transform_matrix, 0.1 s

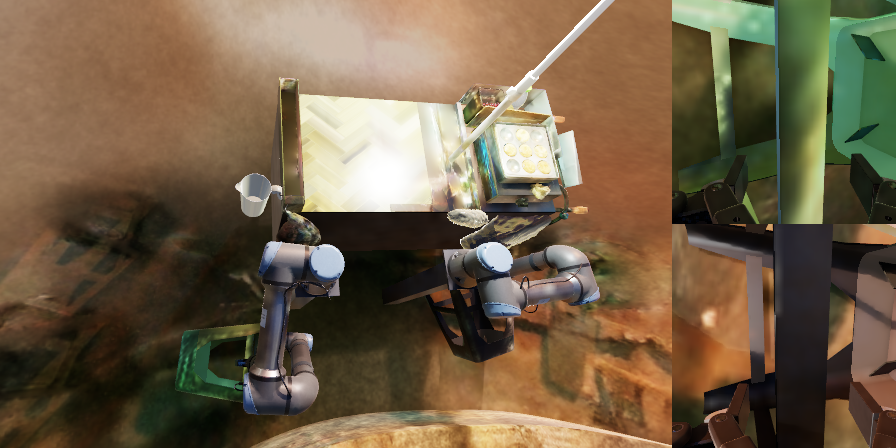R -100 -743 345, -2 -1 -100, -98 -21 2, 70. L -302 551 335, 3 27 -96, 10 96 27, 71. Camera -240 544 2297, 29 -22 -93, -7 -98 21
right matrix: 0.213 -0.977 -0.017 -0.100 -0.977 -0.212 -0.006 -0.743 0.003 0.018 -1.000 0.345; gripper: 0.070
left matrix: -0.995 0.101 0.028 -0.302 0.105 0.958 0.267 0.551 0.000 0.269 -0.963 0.335; gripper: 0.071

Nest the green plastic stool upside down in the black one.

right matrix: 0.213 -0.977 -0.017 -0.100 -0.977 -0.213 -0.003 -0.741 -0.001 0.017 -1.000 0.341
left matrix: -0.994 0.100 0.033 -0.299 0.105 0.958 0.266 0.551 -0.005 0.268 -0.963 0.332; gripper: 0.070
